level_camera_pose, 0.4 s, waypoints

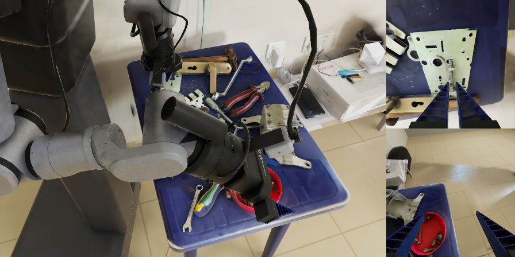R 177 544 304, 81 58 7, 9 -1 -100, 103. L -94 685 771, 1 99 17, -100 0 7, 16. Camera 705, 0 77 64, 100 0 0
R544636326581558507509499400103 L476671443501599517400500507016

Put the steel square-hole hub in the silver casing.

R543638327578563507510499400064 L476669443501599517400500507017
